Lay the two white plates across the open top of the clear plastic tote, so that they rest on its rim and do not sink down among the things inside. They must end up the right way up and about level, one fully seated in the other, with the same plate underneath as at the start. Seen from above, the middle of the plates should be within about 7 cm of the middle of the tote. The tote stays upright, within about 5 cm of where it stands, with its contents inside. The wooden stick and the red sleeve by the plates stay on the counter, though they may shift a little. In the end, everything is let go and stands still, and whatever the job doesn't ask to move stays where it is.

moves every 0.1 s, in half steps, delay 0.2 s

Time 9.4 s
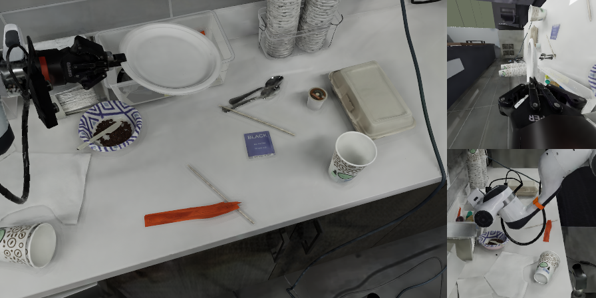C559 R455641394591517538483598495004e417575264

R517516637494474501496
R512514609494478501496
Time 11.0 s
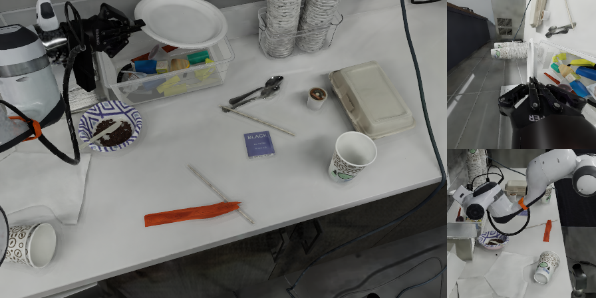C559 R460644422582519554484598490004e422590276

R496500500
R496500500
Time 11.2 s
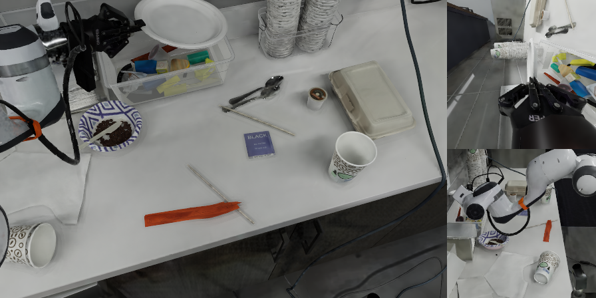C559 R460644422582519554484598490004e422590276

R496500500
hold
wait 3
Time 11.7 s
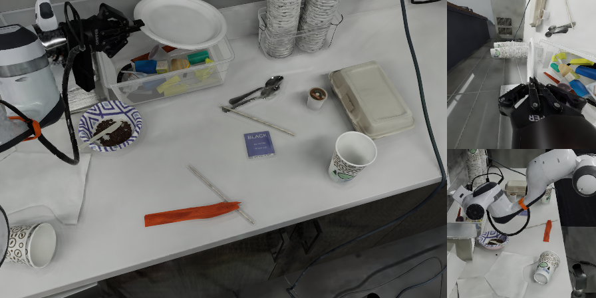C559 R459644422582519554484598489004e422590276

hold
hold
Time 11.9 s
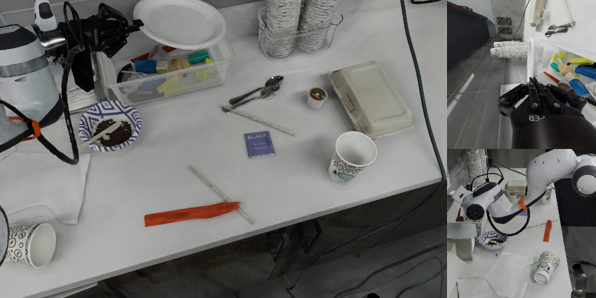C559 R459644422582519554484598489004e422590276

R502510500498500502496
R500520500496500504496
R496542500495500509496
R492560501491500513496
R492570499486502519496
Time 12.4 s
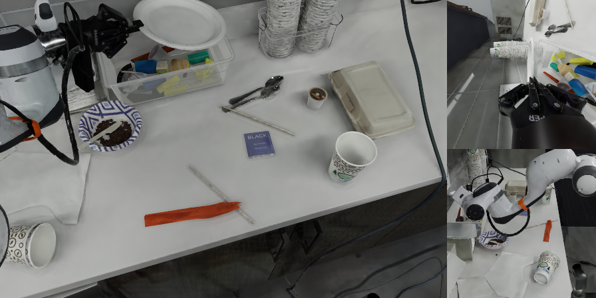C559 R459645422582519554484598489004e422590276

R492572499482502526496
R496564496481502530496
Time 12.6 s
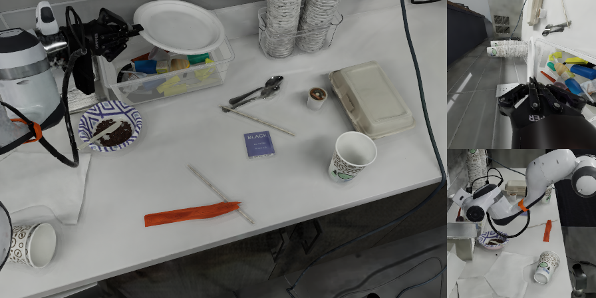C559 R458649422581522554482597487004e422591277

R498558496479502532496
R497566494475502536496
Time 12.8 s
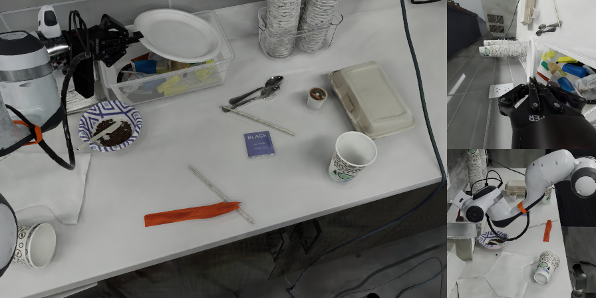C559 R457653422580528553477596484004e423592277

R495574492474500539495
R495574492474500539494
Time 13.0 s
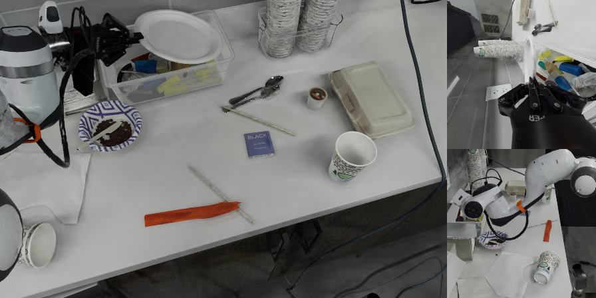C559 R457655422578535552471594481005e425592278

R493574493473500537493
R495568492475500532493
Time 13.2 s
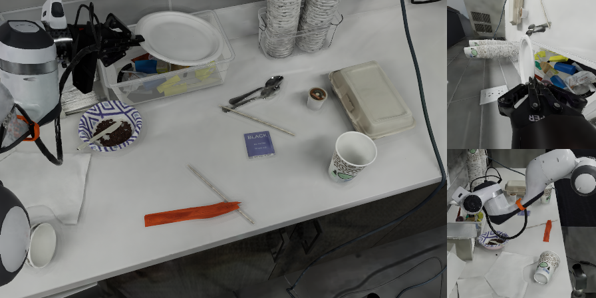C559 R457657422575543550463590477007e427593278

R495566492477500530492
R497558492482500522491
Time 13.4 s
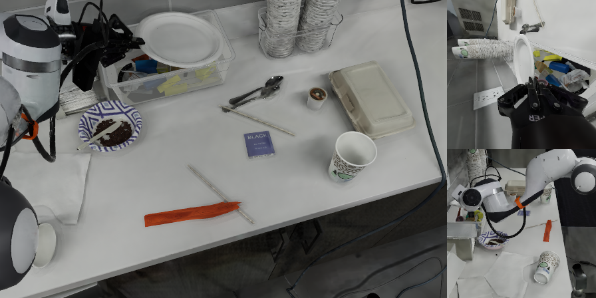C559 R457660422571551548457586473009e428593278

R499550492487500515491
R497544492489500509490
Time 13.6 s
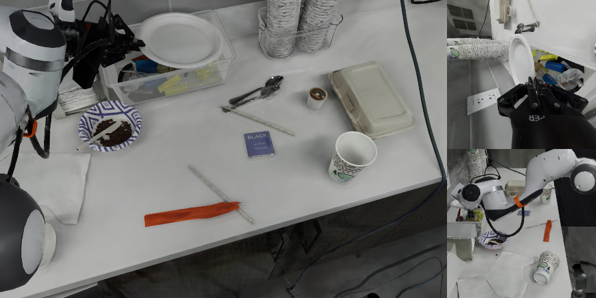C559 R456661422568557546452582470009e430594278

R495540490491500509490
R495538490491500507490
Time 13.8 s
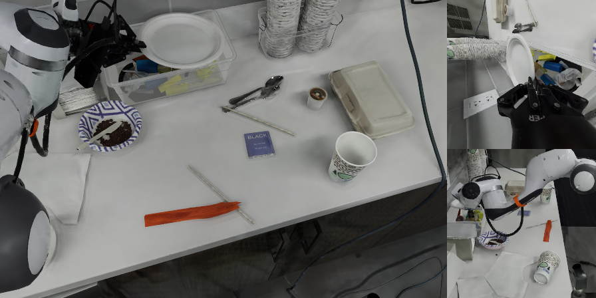C559 R457662422567559545450581469010e431595279

R495536490491500507490
R495530490493500507490
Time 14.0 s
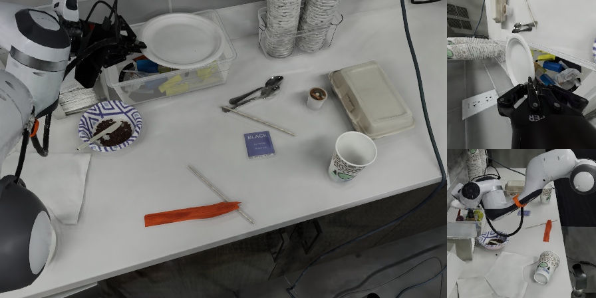C559 R457663422567559545450580468010e431595279

R493520493496500504490
R493510495
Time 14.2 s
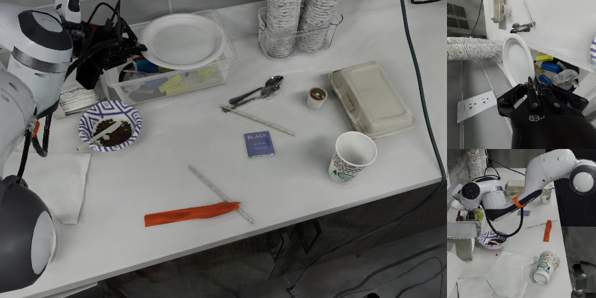C559 R457665422566561543449579466011e431596279

R493502495
R494502497
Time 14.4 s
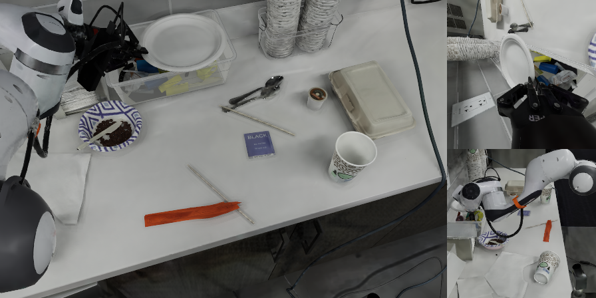C559 R457667421565562543448578466011e431596279

R494502497
R496502496
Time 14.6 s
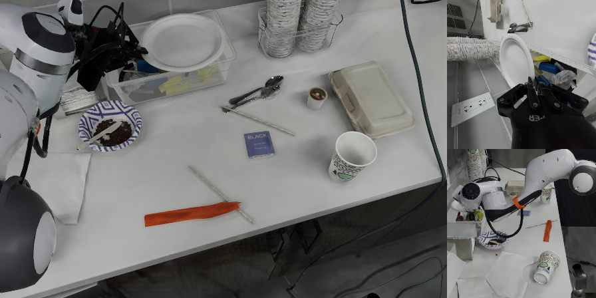C559 R457667421565563543448578466011e431596279

R496502496
R498502496
R498500496
R498500496
R498500496
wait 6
R502498496500500500517
R504498498500500500517
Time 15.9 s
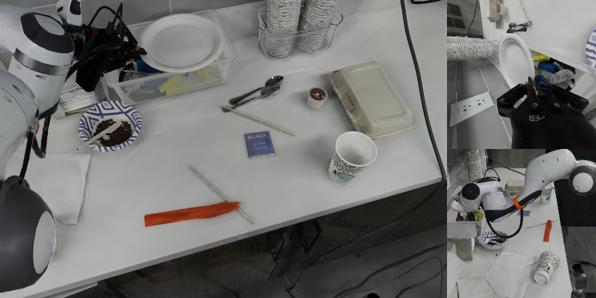C559 R456667421565563543447578465011e431596279

R504498498500500500517
R506496499500500500514
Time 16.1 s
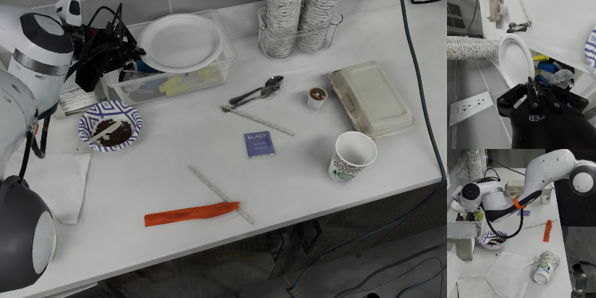C559 R456668421565563543448578465012e431596279

R506490503
R506492503
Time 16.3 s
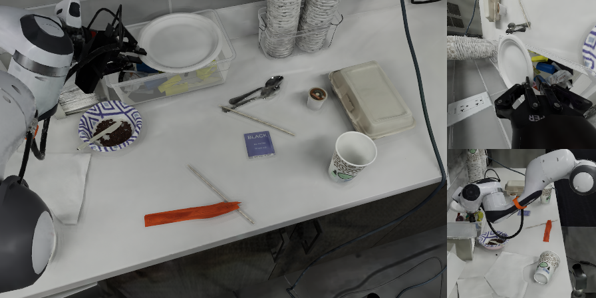C559 R455668420565563543448577464026e431596279

R506492503
R506492503
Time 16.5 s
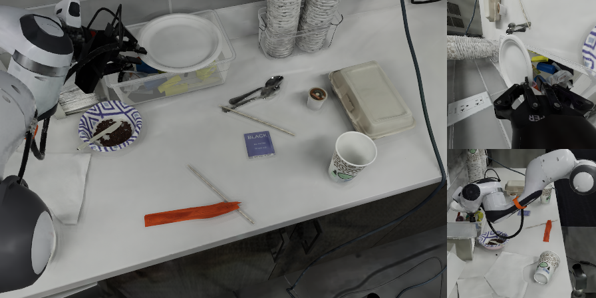C559 R455668420565563543448577464028e431595279

R506492503
R506492503
R506492503
R504492504
R496484500
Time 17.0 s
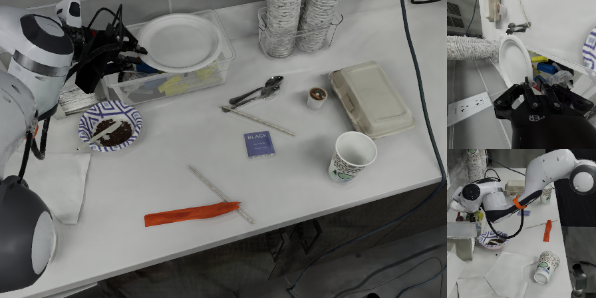C559 R456668420565563542448577464028e431595279

R487478495
R475466488
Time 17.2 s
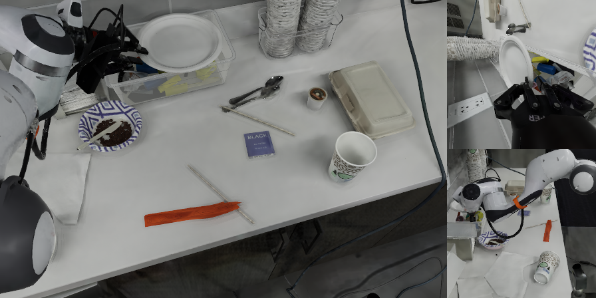C559 R456668420565563542447577464028e431595279

R462460479
R451442466502502498511
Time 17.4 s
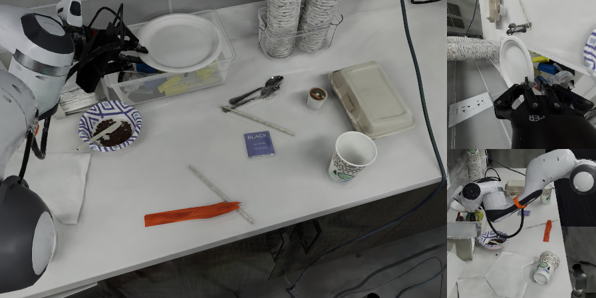C559 R456667420565563543447577465028e431595279

R446428455500502498511
R455406444500504498533
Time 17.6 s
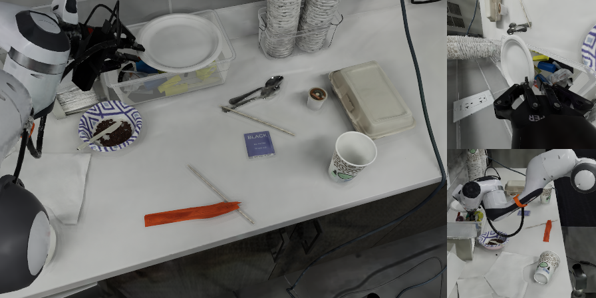C559 R454665420564563543447577464029e431593278

R466390435500506498524
R480392436500506498540
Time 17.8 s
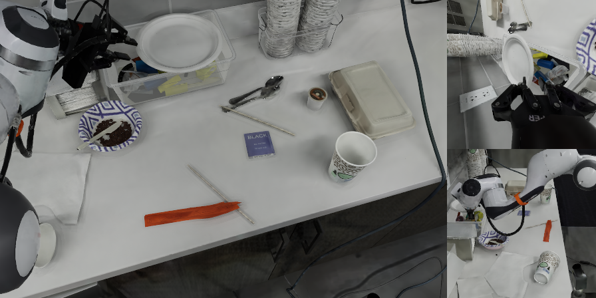C559 R449660419563563545448577464040e429589276

R488400439498506496531
R495424446496506496528
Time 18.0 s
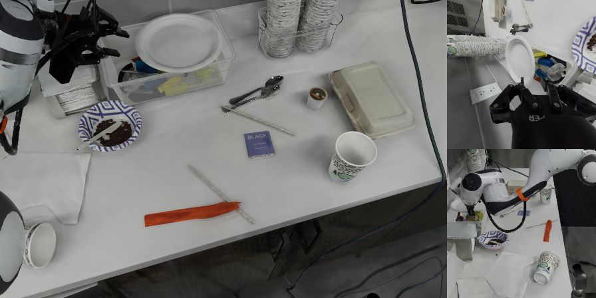C559 R446653416563563545447577465055e429584273

R496446456496504496518
R497470468496504496509
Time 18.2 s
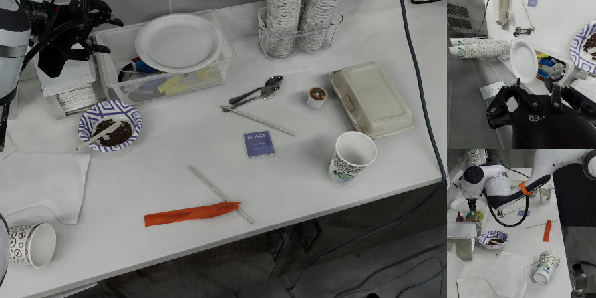C559 R446645413563563545447577466074e428579269

R500486476496504496500
R500494482496504496500
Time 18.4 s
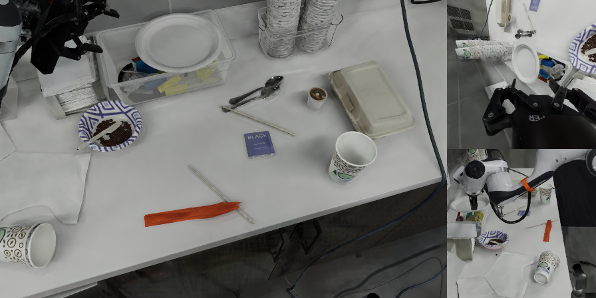C559 R445641410563563545447578466088e428576267

R501496486
R501494488
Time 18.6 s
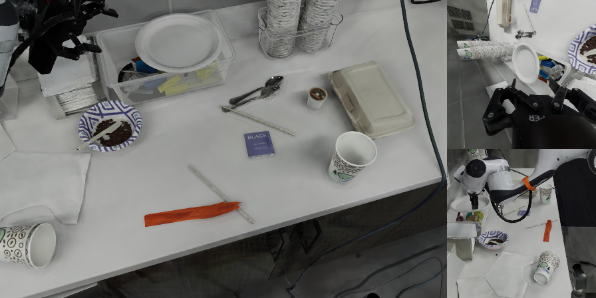C559 R445640409563563545447577465088e428575266

R501492490
R499492492
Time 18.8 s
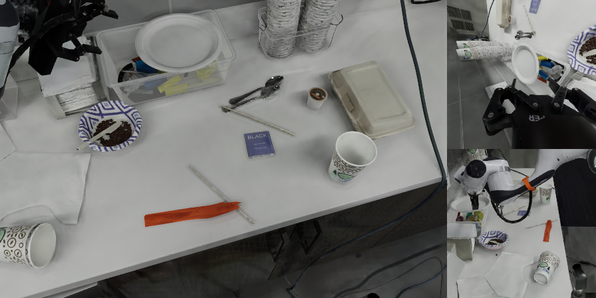C559 R445641409564563544447577465088e428575266

R497492494
R498494498
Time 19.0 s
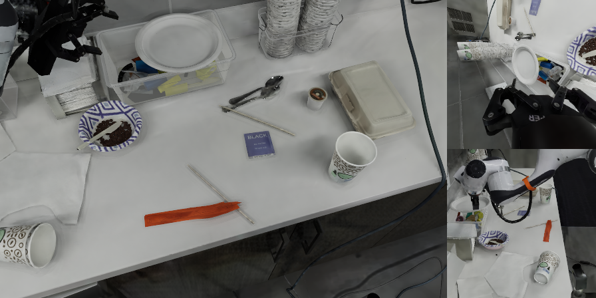C559 R445641408564563543447577465088e428575266

hold
hold
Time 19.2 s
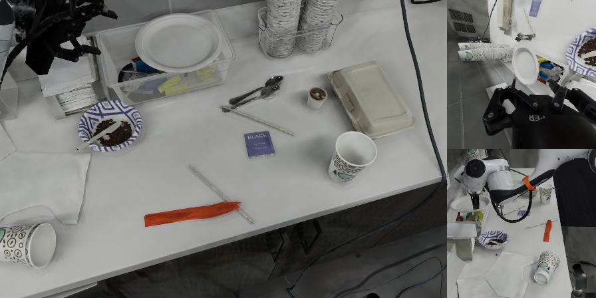C559 R445640408565563543447578465088e428575265

hold
hold
